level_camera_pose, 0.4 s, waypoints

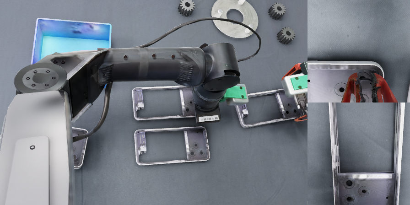R 440 617 250, -19 98 -4, -17 0 99, 93. L 223 671 232, 18 98 2, 10 1 -100, 8. Camera 696, 16 93 33, 99 -17 0
R610654313481598496483500599093 L556668308518598502510501400008

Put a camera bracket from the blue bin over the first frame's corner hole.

R610654313481598496483500599094 L556668308518598502510500400023
